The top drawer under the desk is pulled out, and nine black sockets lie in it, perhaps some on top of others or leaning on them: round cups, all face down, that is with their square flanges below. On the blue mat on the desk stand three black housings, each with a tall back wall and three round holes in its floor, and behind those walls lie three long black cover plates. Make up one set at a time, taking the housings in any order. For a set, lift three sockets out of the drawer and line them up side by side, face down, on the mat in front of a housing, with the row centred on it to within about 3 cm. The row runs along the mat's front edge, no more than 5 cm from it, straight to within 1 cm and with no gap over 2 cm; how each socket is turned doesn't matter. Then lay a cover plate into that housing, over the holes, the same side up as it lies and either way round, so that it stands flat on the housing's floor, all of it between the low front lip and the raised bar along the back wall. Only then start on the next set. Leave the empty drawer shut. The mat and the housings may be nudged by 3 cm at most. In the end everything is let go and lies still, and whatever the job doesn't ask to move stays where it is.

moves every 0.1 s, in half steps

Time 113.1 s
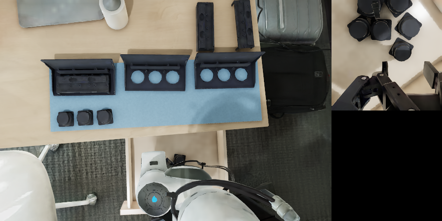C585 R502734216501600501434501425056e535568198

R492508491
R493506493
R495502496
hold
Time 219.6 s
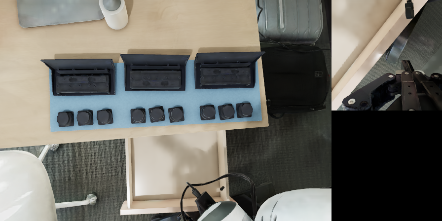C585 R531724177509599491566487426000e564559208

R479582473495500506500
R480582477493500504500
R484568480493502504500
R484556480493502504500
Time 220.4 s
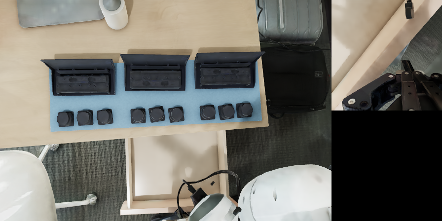C585 R530738176508599490566487426000e564575213

R488498482496500505500
R488498482495500503500
R488498482495500503500
R489496483
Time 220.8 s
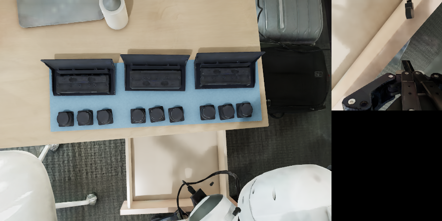C585 R530739175507599489566487426000e564575213

R489496488
R494496495
R496496498
R500498500
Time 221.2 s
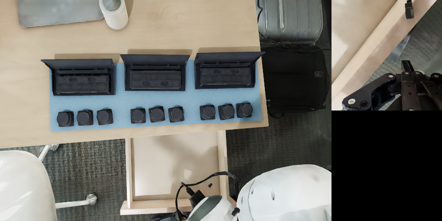C585 R529738174506599488566487426000e564576213

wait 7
R501498516
R501498530
R501498555504500499500
R503498573508498497500
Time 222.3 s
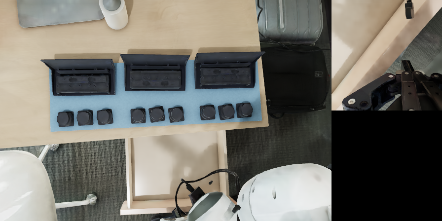C585 R528739178506599489565488425000e564575213

R503498597518494495500
R504498613525492495500
R502498634536490493500
R503498650545488491500
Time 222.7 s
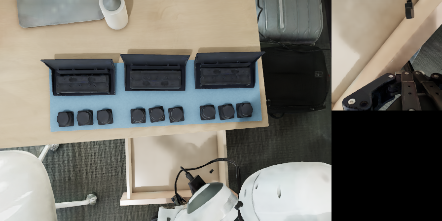C585 R528739190507600498566494425000e564573212

R502498649549488491500
R499496638549490491500
R497496628549492491500
R496496619550494492500
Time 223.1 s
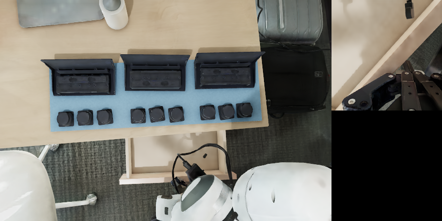C585 R528740208510598520569507428000e561572211

R495494617553494493500
R494494615553492493500
R493494618556492493500
R492494619559492494500
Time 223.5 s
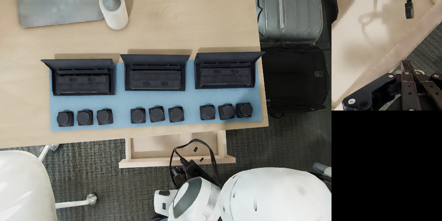C585 R528739222513589543571522433000e555572210

R492498619560492493500
R491500615560492493500
R490504610559492494500
R489504609560492496500
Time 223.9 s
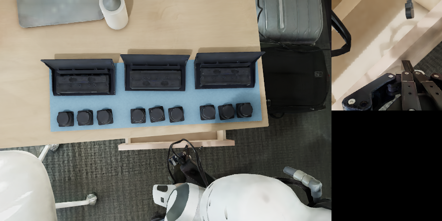C585 R528738237515573566574536444000e548577208

R490506606560494496500
R489506604560494496500
R488506603559492494500
R488506600559492494500
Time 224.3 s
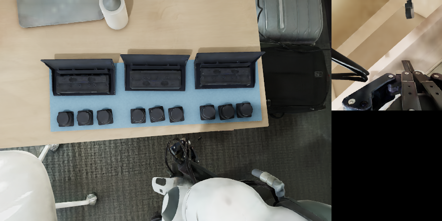C585 R528737250515552584577548457000e540586206

R489506590554492495500
R489506580548494496500
R489506566539494497500
R489506556534494496500
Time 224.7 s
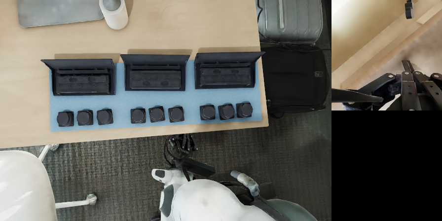C585 R527737260515533593578554469000e536597203

R491506547529494497500
R490504543528494498500
R490504543521496498500
R491504547516496499500
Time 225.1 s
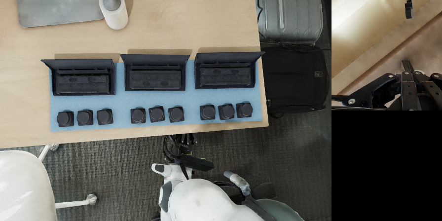C585 R527738266514524596579555475000e535603201

R492502552512496499500
R492500556509496499500
R492500563508496497500
R492496578506496498500
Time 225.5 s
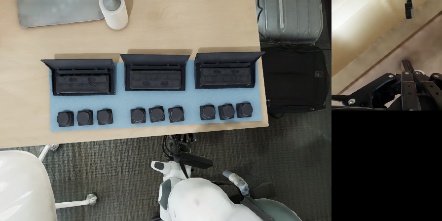C585 R527739267514523596579556475000e535605201

R492494585508496497500
R492490595508496497500
R500500500500500500500
hold
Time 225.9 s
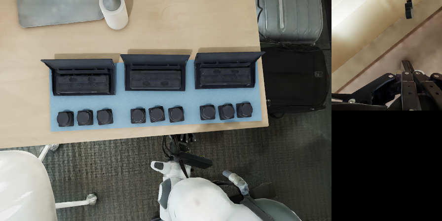C585 R526740267514524596579556474000e535605201

R502498492
R501496494
R502496496
R503496479491500501540
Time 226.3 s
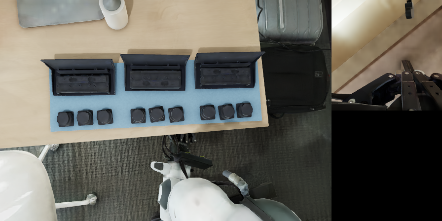C585 R526740266514524596579556474001e535605201

R503494462482500502540
R503492437471502503540
R506486423462502504540
R509478417457502505534
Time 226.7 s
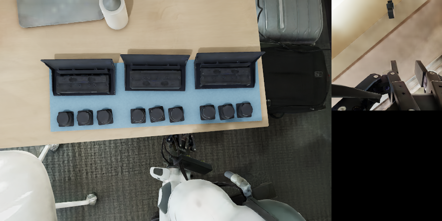C585 R525742259513537592578554467037e535599202

R513474419456502503525
R514472432465502502515
R513474445471502500505
R513478462482502498500
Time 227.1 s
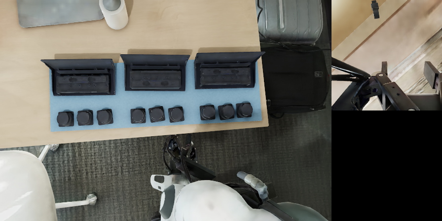C585 R526740251513552584576550458057e537589204

R511484473489500498500
R509488482495500496500
R508492487497500495500
R505494489
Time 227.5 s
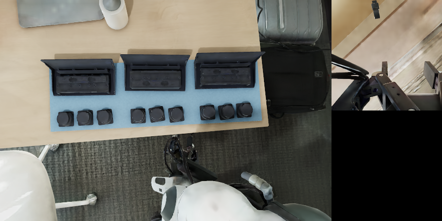C585 R526739249513554583576549457057e538586204

R504494492
R505492494
R505492497
R504494499
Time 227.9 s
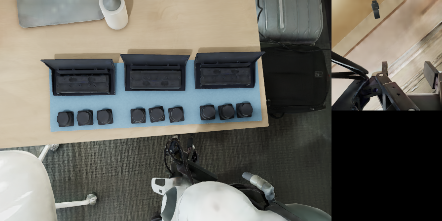C585 R527738248514555583576547456057e538586204

R503496501
hold
hold
hold
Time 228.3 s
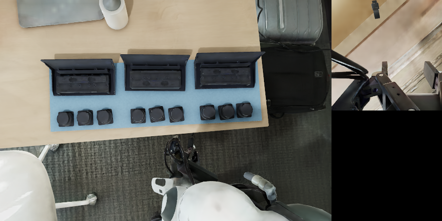C585 R527738248514555583577547456057e538585204

hold
hold
hold
hold
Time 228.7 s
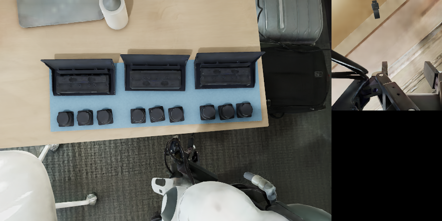C585 R527738248514555583577547456057e538585204

hold
hold
hold
hold
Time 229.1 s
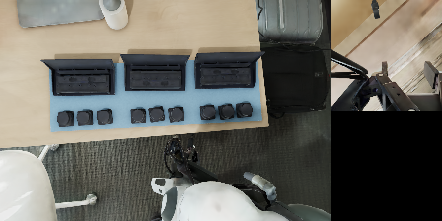C585 R527738248514555583577547456057e538585204

hold
hold
hold
hold
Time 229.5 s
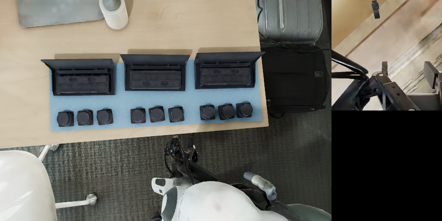C585 R527738248514555583577547456057e538585204

done
